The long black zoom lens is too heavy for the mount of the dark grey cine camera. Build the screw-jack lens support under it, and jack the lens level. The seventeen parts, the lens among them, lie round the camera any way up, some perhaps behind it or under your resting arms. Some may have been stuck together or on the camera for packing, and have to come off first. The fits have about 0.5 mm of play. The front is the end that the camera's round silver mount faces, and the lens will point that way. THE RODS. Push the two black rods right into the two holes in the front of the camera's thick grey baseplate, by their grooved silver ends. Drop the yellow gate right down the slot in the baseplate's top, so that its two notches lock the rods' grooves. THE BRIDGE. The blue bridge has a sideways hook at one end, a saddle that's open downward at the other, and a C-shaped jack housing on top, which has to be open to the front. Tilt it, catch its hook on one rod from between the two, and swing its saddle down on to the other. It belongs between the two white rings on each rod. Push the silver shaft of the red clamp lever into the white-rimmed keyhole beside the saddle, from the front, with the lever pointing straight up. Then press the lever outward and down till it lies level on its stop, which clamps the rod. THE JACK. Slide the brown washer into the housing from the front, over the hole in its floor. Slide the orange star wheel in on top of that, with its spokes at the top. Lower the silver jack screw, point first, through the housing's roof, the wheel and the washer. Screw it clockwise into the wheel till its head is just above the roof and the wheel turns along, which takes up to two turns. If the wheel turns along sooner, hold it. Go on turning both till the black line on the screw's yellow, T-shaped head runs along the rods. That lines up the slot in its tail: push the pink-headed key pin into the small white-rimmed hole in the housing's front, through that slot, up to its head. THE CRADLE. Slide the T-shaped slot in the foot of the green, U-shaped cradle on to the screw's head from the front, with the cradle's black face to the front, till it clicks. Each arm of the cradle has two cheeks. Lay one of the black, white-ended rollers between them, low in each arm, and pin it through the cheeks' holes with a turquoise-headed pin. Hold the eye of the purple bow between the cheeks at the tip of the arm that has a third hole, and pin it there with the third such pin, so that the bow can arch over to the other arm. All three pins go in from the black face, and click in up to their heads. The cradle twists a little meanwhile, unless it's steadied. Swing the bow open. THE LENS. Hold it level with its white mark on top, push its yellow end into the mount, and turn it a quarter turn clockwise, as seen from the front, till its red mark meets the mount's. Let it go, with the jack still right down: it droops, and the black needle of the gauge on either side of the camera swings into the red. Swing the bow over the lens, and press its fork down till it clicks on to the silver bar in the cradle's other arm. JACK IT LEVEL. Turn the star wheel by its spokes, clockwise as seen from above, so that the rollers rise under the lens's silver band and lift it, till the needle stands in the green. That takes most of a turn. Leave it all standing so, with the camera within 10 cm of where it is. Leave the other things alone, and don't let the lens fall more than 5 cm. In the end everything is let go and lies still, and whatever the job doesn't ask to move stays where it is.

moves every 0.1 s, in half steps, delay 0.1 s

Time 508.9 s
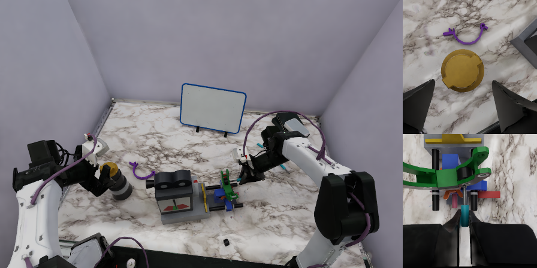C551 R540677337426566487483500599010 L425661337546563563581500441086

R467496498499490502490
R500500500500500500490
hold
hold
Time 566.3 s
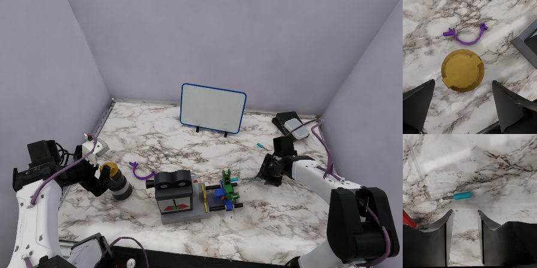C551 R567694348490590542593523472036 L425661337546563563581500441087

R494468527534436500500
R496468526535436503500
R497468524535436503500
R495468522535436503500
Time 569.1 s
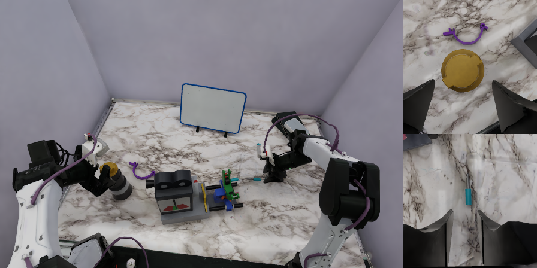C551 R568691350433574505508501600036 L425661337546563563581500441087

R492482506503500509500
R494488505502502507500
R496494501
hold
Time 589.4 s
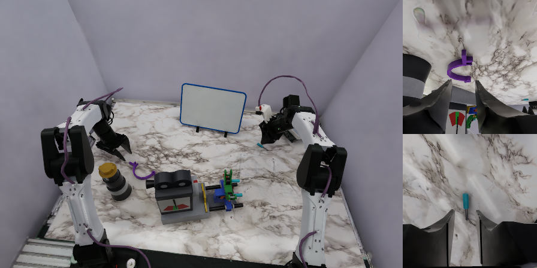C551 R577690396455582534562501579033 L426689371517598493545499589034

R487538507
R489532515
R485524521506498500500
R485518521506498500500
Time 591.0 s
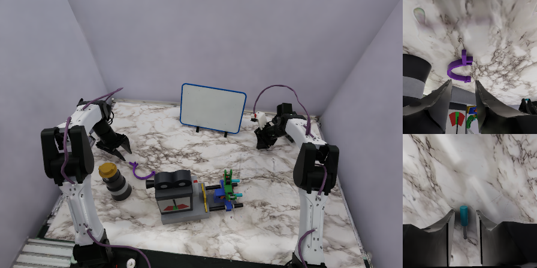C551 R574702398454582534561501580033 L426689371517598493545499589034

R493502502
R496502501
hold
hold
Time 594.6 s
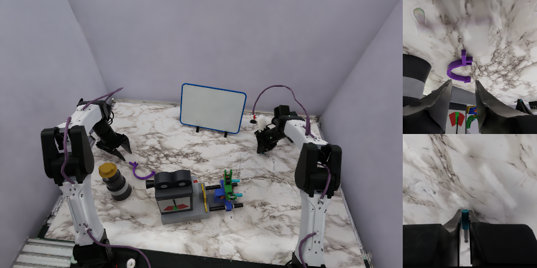C551 R572700387462587530576510565010 L426689371517598493545499589034

R506422535532562498491
R508424536534564498491
R508424534534564498491
R508422534535564496491
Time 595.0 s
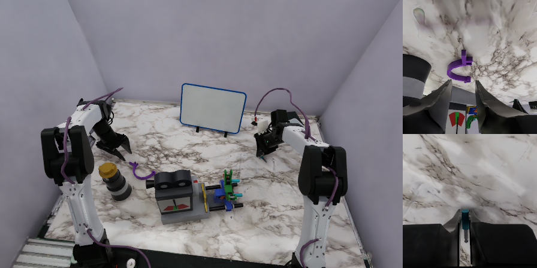C551 R571701383475589538590507542010 L426689371517598493545499589034

R508418536535564496491
R508420534535566496491
R509422532534566498491
R510424528534566498491
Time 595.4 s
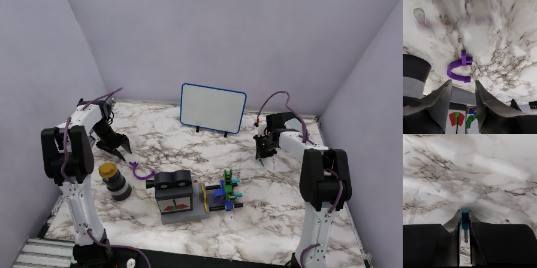C551 R570701380490590543599502517010 L426689371517598493545499589034

R510426528534566498491
R511426526532566498490
R509428524532566498491
R510428522532568498491
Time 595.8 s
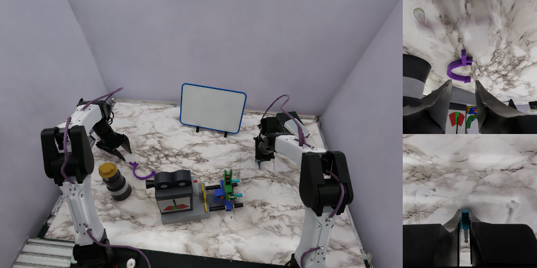C551 R570701377506589544599498489010 L426689371517598493545499589034

R512432516532568498490
R512432514530568497490
R513434506528568498491
R514438502524568497491
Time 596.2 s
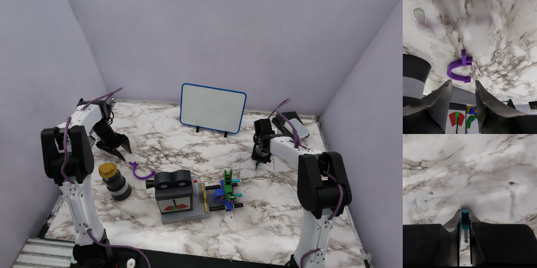C551 R569701375521588543593496462010 L426689371517598493545499589034

R513438498524568497490
R513438498524568497490
R512438502525568495490
R513436504525568495491
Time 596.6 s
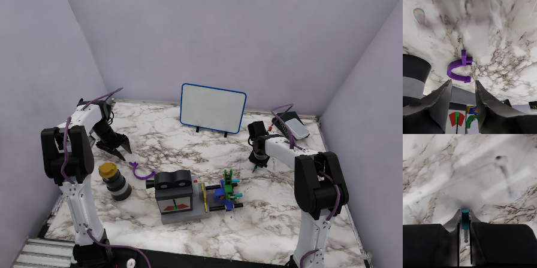C551 R569701369534587534578493438010 L426689371517598493545499589034

R512438508525568495491
R513446504523568495491
R513458498519568493491
R513468492515568492491
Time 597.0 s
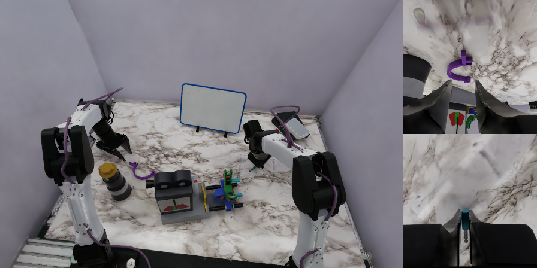C551 R568697367544586526557496418010 L426689371517598493545499589034

R512474487513568492490
R514472496513550492490
R514470496515546492491
R515468498515544492490
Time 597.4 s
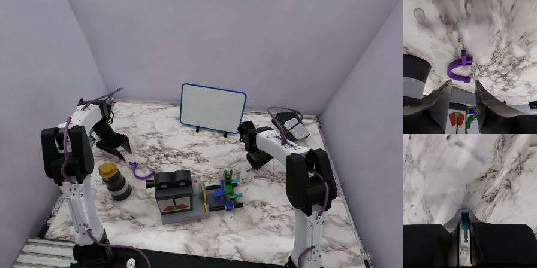C551 R568698364551585514535494406010 L426689371517598493545499589034

R513468500514542494491
R510470501513542493491
R511472497511542493490
R509472497511542493490
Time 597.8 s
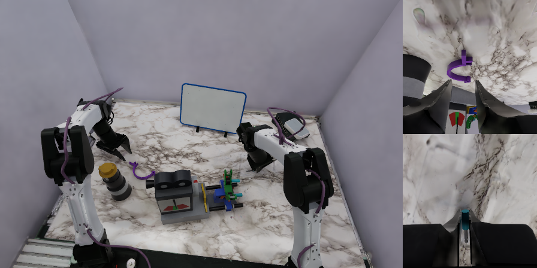C551 R568697361554584505516495401010 L426689371517598493545499589034

R508472500511530493491
R509472505510520495491
R508472509510510495491
R508472515509506497490
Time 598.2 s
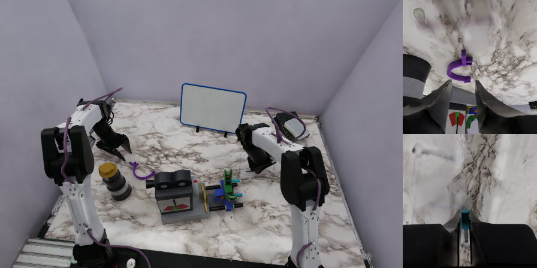C551 R569697359556583498504495400010 L426689371517598493545499589034

R507474517509504497491
R505474518509502497491
R505478516509502497491
R508484509508500496490
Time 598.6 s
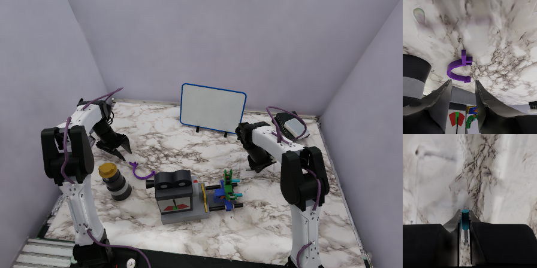C551 R568696361556583499503498400010 L426689371517598493545499589034

R507488504
R505490504
R503490503
R502492501
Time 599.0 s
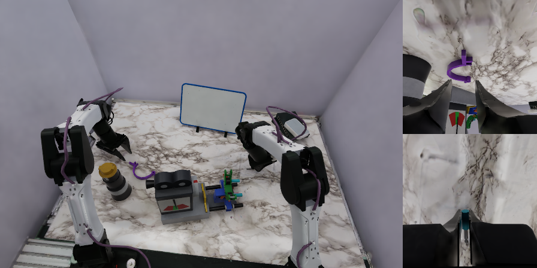C551 R569695361557582500503498400010 L426689371517598493545499589034

R502492501
R500494500
R500494500
R500494500
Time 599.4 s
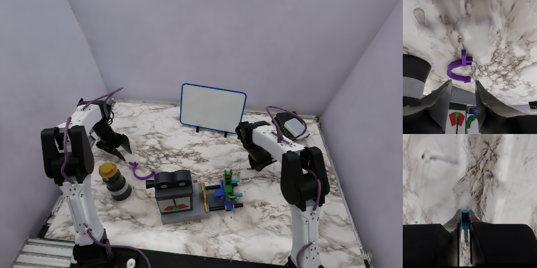C551 R569694361557582501503499400010 L426689371517598493545499589034

hold
hold
R500506500
R499504502
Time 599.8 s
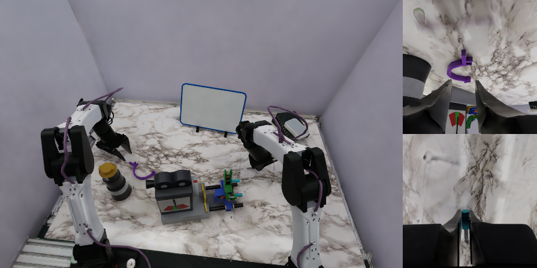C551 R569694361557582501503500400010 L426689371517598493545499589034

R499504502
hold
hold
hold
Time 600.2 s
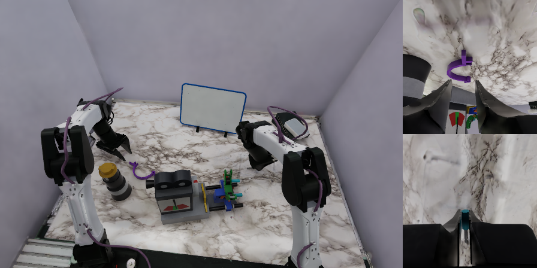C551 R569694362557582502503500400010 L426689371517598493545499589034

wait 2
R500512500
R500522500
R500530500
R500532500
R500532500
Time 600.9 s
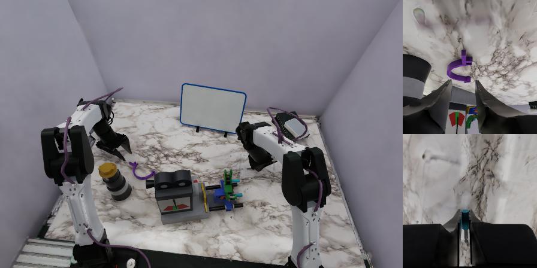C551 R569696361557582502503501400010 L426689371517598493545499589034

R498532499
R498534499
R498536499
R501534498
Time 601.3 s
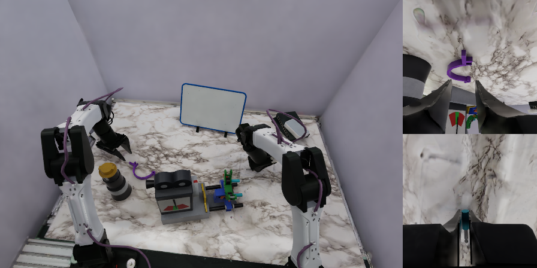C551 R569697362557582503503502400010 L426689371517598493545499589034

R501532498494502500490
R501528496492502500490
R501526496492500500490
R499524496494500500491
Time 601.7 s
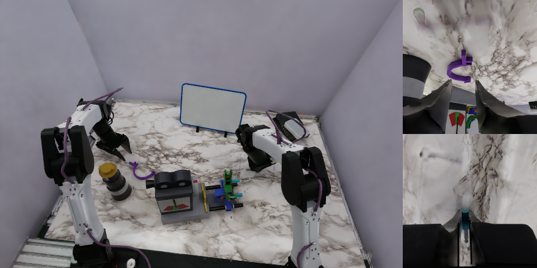C551 R569699362557582503503502400010 L426689371517598493545499589034

R499522497494500500490
R497520497
R498516499
R497504501
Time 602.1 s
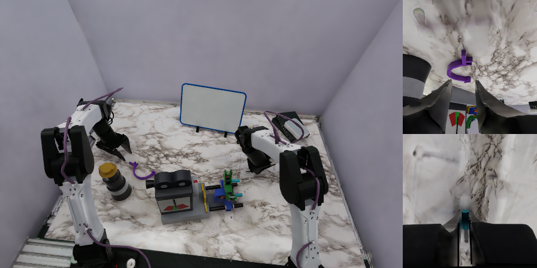C551 R569701361557582501503499400010 L426689371517598493545499589034

R497498503
R497498503
R497498503
R497498503
hold
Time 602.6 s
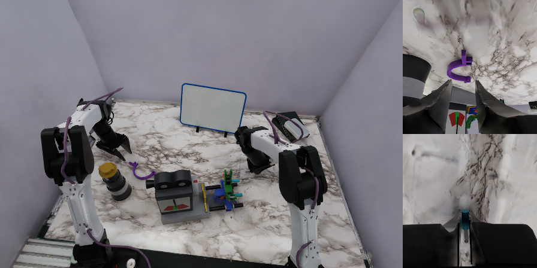C551 R569701361557582501503499400010 L426689371517598493545499589034

hold
hold
hold
hold
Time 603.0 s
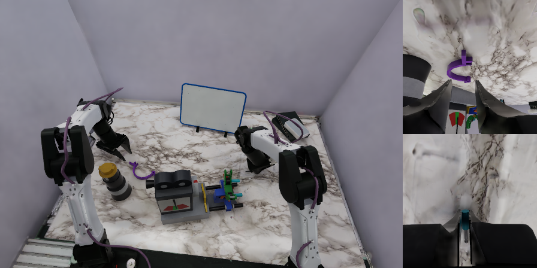C551 R569701362557582501503499400010 L426689371517598493545499589034

R501498498500500500527
R501498498500500500527
R501498498500500500525
hold
hold
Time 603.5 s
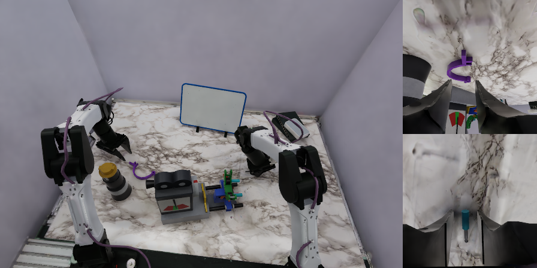C551 R569701362557582501503499400036 L426689371517598493545499589034

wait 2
R492474498
R486450498
R480416496495496503500
R478388495490490505500
R483406482480480510500
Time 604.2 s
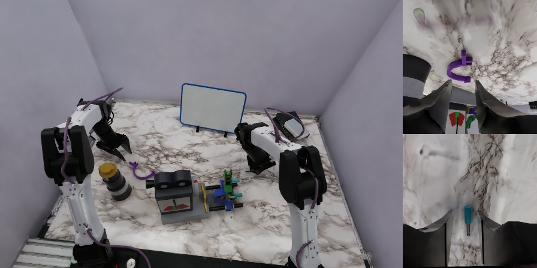C551 R567694364556583501503499400036 L426689371517598493545499589034

R489432467469470513500
R494468452461462517500
R495482455460458519500
R495484463464456522500
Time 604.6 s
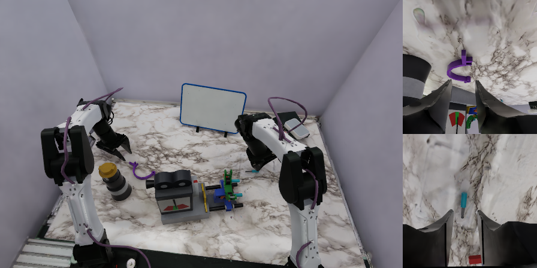C551 R565689360550586496519485403036 L426689371517598493545499589034

R499484468467456525500
R499484470469456526500
R498484472470454528500
R496484474474452530500
